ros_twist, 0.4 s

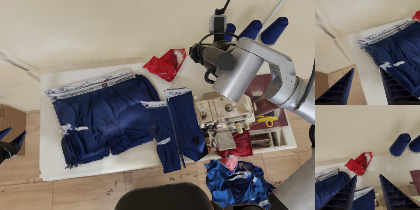R 525 -228 367, 68 -1 -73, -11 -99 -9, 50. L 368 476 223, 74 -27 -62, -34 -94 0, 58. Camera 189 -27 978, 26 -4 -96, -14 -99 0

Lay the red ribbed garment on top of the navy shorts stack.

right_twist: {linear: {x: 0.021, y: 0.013, z: -0.054}, angular: {x: 0.04, y: 0.07, z: -0.06}}
right_gripper: {position: 0.050}
left_twist: {linear: {x: 0.000, y: 0.000, z: 0.000}, angular: {x: 0.00, y: 0.00, z: 0.00}}
left_gripper: {position: 0.058}
